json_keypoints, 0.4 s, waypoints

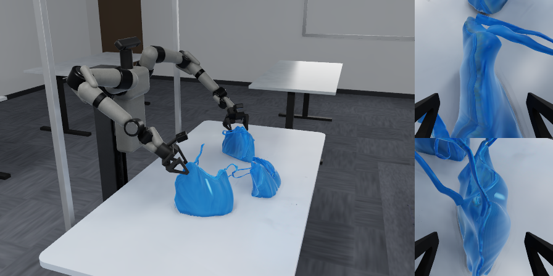R 442 -370 191, 67 35 -66, 45 -89 -2, 89. L 481 271 143, 50 -60 -62, -78 -63 -2, 89. Camera 1002 -1654 820, -32 88 -34, 94 34 0
{"right": {"points": [361.7, -411.9, 270.0, 417.4, -321.2, 192.2, 466.4, -418.9, 190.1]}, "left": {"points": [420.5, 342.9, 217.6, 438.0, 236.4, 141.8, 523.1, 305.2, 143.8]}}

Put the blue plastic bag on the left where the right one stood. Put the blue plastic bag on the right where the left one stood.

{"right": {"points": [376.3, -404.0, 252.2, 431.0, -313.3, 173.6, 480.8, -410.5, 172.1]}, "left": {"points": [428.1, 336.3, 208.9, 446.4, 230.7, 132.2, 531.1, 299.9, 135.0]}}
